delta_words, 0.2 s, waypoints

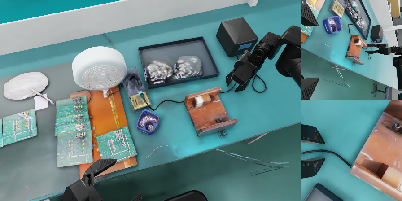R 362 748 454, 0 100 0, -72 0 69, 33. L -55 608 72, 64 53 56, 66 1 -75, 108. Camera 763, 0 89 45, 100 0 0

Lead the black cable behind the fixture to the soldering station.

R down 4 near 1 tipaway 0 close 1 L right 0 close 1
